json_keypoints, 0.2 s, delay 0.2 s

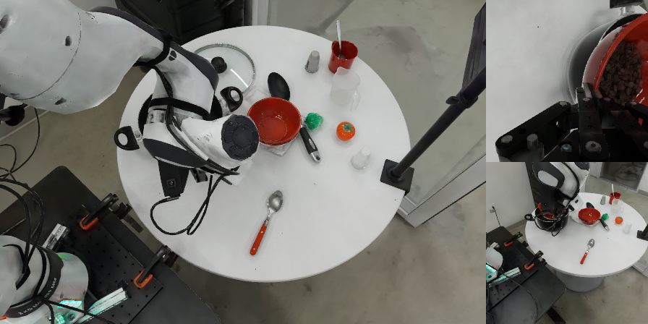R 399 -22 194, 0 51 -86, 55 72 42, 3. Camera 189 -379 956, 34 30 -89, 65 -76 0
{"arm": {"points": [398.5, -82.9, 297.1, 392.5, -30.6, 188.7, 405.3, -13.9, 198.5]}}

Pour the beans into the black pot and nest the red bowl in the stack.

{"arm": {"points": [373.3, -24.2, 303.1, 369.4, 29.0, 195.2, 382.2, 42.2, 203.1]}}
